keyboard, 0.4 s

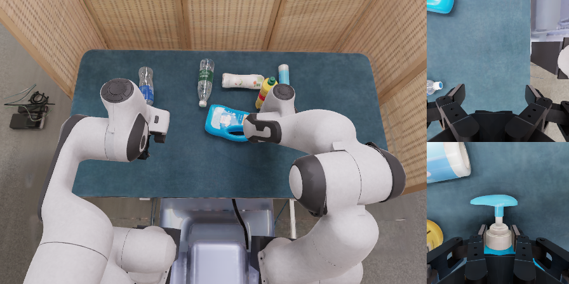R 222 1120 433, -3 100 0, -22 0 -97, 33. L -198 862 287, 0 100 -2, -9 -2 -100, 85. Camera 1156, 1 95 31, 100 -1 0

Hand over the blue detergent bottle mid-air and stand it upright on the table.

R> d1 r22 s1 e1 x33
